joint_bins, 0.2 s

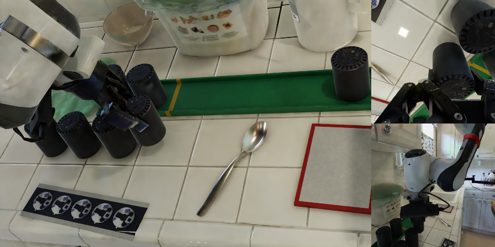R joints 30 33 -1 -114 -34 145 116, 551 246 93, 19 -29 -94, 85 52 2, 60. Camera 0 -202 708, 60 39 -70, 24 -92 -31

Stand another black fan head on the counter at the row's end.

128 133 128 129 126 131 130 57
